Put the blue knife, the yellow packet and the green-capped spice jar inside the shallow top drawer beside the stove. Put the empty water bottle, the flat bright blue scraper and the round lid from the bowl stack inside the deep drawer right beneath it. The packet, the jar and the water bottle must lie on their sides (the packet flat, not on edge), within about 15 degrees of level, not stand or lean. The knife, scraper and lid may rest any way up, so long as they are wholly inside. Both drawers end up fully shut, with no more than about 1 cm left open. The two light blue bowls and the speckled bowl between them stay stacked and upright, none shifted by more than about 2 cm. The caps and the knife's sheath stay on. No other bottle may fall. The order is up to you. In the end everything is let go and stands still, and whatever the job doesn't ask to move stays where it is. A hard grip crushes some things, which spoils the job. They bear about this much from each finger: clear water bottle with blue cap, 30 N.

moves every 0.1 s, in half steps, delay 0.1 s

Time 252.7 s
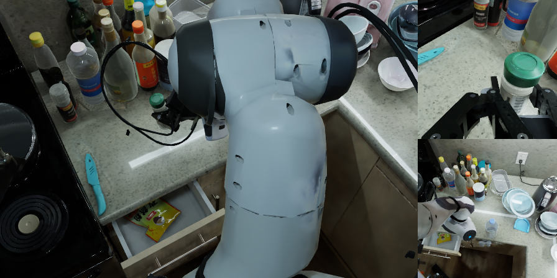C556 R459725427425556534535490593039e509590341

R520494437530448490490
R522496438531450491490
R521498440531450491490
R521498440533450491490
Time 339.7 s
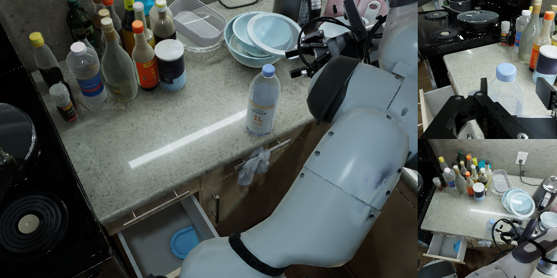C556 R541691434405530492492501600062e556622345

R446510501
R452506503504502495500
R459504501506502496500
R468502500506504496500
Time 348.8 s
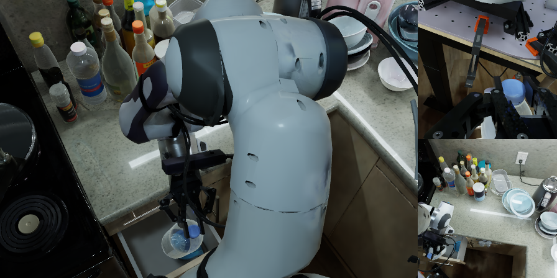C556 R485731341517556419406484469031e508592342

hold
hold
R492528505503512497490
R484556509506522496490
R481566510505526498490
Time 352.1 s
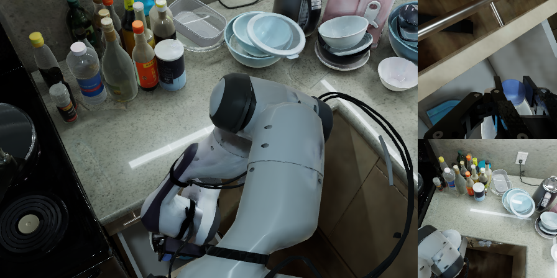C556 R461807351463589472407462501031e520647363

R496594499513478501490
R500586500511480500490
R502576501509482499490
R506562500507486498490
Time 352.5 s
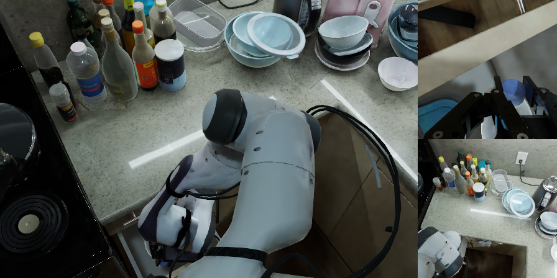C556 R458817351464589473409460492031e517657363

R508554501507488498490
R509548499507488498490
R510546497504488500490
R510546497504488500490
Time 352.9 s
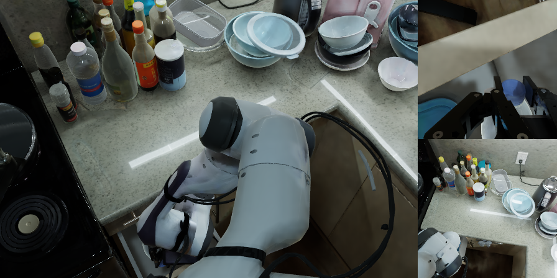C556 R457821351464590474409460487031e516661363

R510548497505488498490
R510546495505488498490
R511540494503490497490
R513534494503492497490
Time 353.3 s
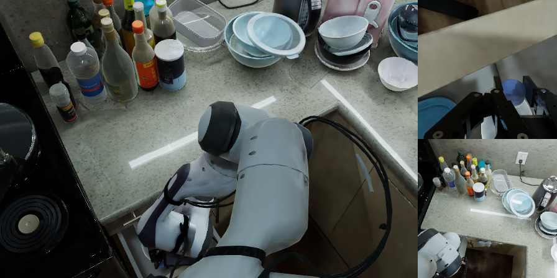C556 R456824352464590474410459484031e515664362

R514530497501492496518
R516526498501494496518
R515526495501494496518
R516524493501494496510
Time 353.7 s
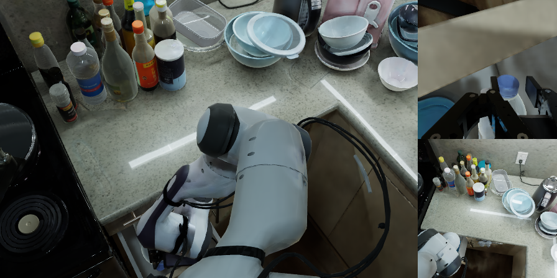C556 R456825352464590474410460483044e515665362

R514522492501494498500
R508516495
R503510499
hold
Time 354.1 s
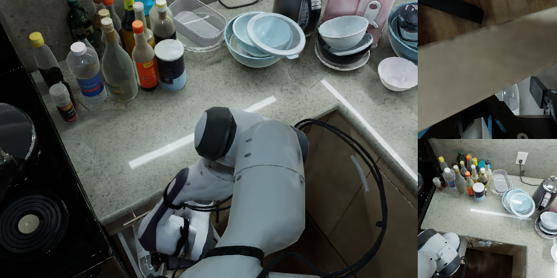C556 R458828351466590474410461481049e514666362

hold
R499496502
R498496499
R499496497
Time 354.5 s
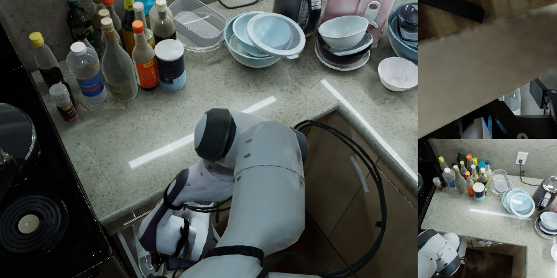C556 R458829351466590474410461481049e514667362

R499496497
R499496497
R499496497
R499496497
R498496499
R500496500
R500496500
R500496500
R500496500
R500496500
R500496500
R500496500
R506476507
R515458512
R531416514495512496500
R546382514491522495500
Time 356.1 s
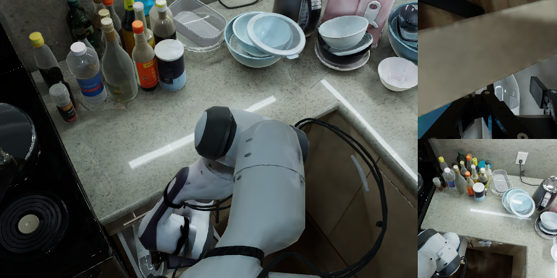C556 R459826352466591474410461480049e514664362

R558354512487530491500
R563338509485534490500
R565332508485534490500
R565332508485534488500
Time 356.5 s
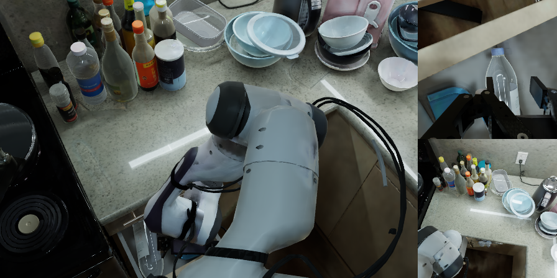C556 R465810356466591475407463492049e520648363

R567336511487530489500
R568338513488528487500
R568340518490526487500
R567340520492524488500
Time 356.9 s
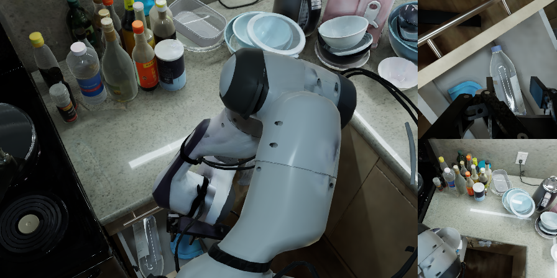C556 R474789360467591474406467506049e525625359

R567342521492524488500
R567342521492526488500
R567342521492526486500
R566344523494526487500
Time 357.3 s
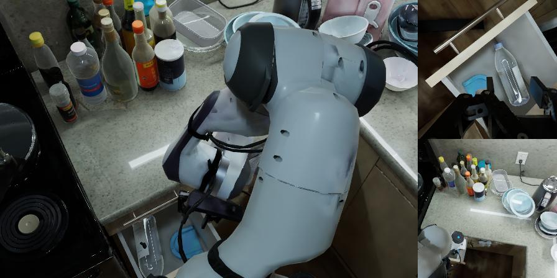C556 R484768365468591474405472517049e525603349

R563344524494526487500
R565346525494526487500
R549388517497520490500
R531430508498514493500
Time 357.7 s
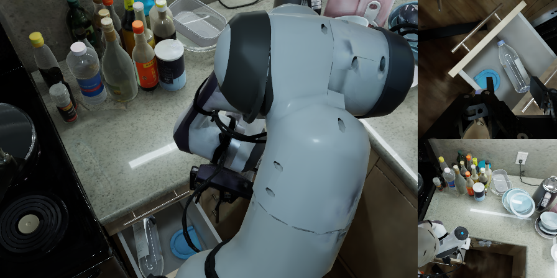C556 R493747369470592473406478527049e522586334

R513468499500510496500
R501492496501508498500
R500500500500508500500
R499500504500508500500
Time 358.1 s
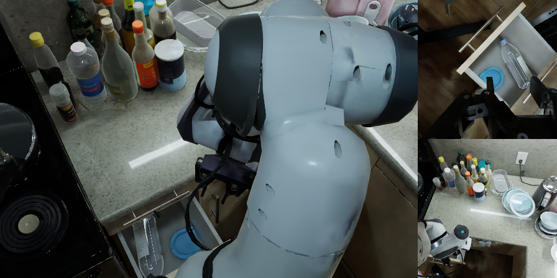C556 R496741369472592473406480529049e520580327

R499500508502506501500
R501500509
R502500507
R502500507
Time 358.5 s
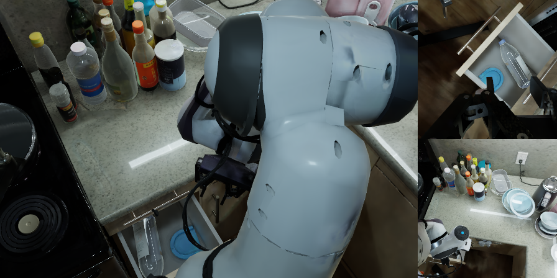C556 R495741369471592474407480532049e520580327

R502500507
R500500504
hold
hold
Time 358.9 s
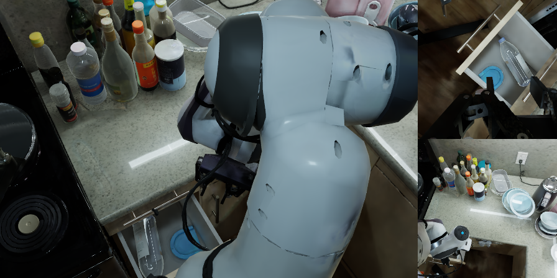C556 R495741369471592475407480532049e520580327

hold
R499500502e499502502
R499502508499504504500e504504506
R497504518497508507500e510510513
R494506532496514516500e517518522
R491510546496520522500e526528533
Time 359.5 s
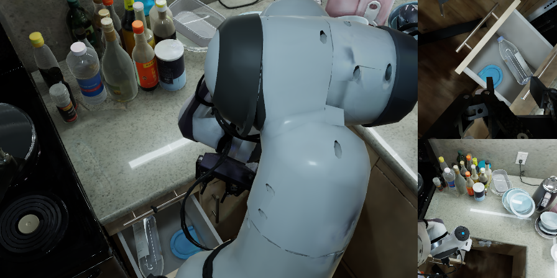C556 R495741371469592476409479535049e520580328

R488514558494524532500e537538544
R485518571494528538500e546550554
R485520589496532544500e553560561
R486522608500538549500e560570566
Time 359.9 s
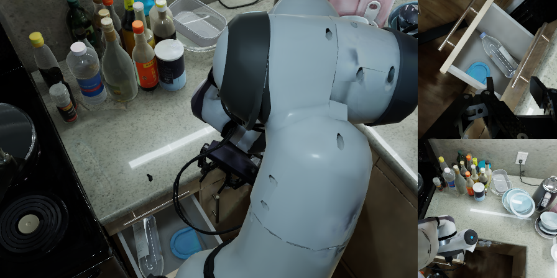C556 R494740379455587481418468547049e523583331

R490520627505542553500e564578568
R498518645513544556500e568586567
R508516662519546557500e569592565
R524512677528550556500e572598562
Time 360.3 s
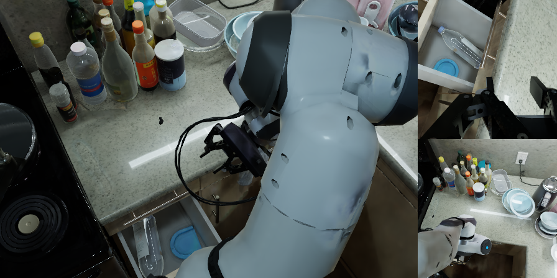C556 R493740396434575497440449562049e530590337

R543508688533552553500e572604558
R566504695540554552500e572608552
R589500697544554547500e572612547
R614498694549556540500e570614540
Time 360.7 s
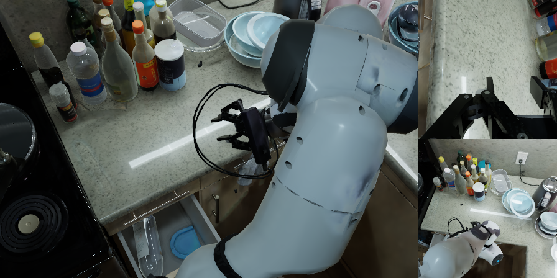C556 R500737423421554530474427563049e538601343

R633496684552556533500e566614534
R648494671554556527500e562612528
R658494651554556521500e557610524
R664494632551552513500e551606518
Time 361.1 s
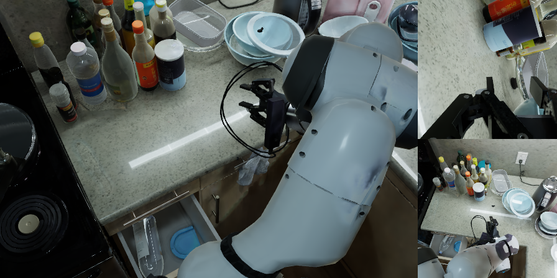C556 R517733447427532561501412548049e546612347

R661498609548550510500e546602514
R652498589543544506500e541594511
R638500570538540502500e533586509
R615504553532532500500e528576506
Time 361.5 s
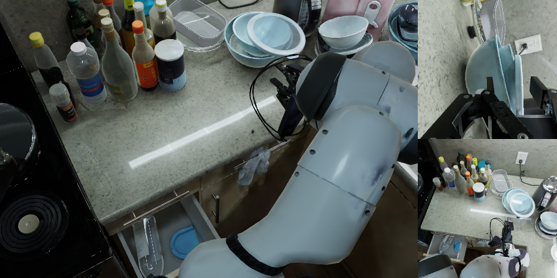C556 R545728466450509586517403520049e552623348

R588508538526524499500e521566506
R557512524517516500500e515554506
R528518515511508500500e509542505
R510520508506502500500
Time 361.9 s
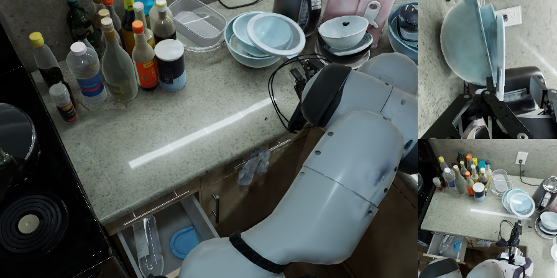C556 R558726471461500592518402507049e555629348

R500520504
R499520502
R497520501
R496520499
